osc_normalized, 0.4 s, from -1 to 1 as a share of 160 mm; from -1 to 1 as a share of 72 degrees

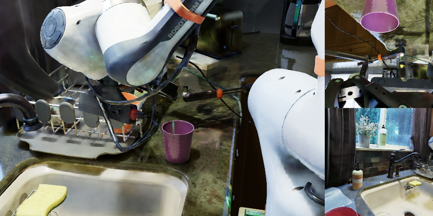R 310 306 177, 75 -33 -58, 38 92 -3, 88. Camera -595 68 545, 89 23 -40, 25 -97 0

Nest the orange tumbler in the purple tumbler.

[0.011, 0.247, 0.121, 0.047, 0.128, 0.016, -1.00]
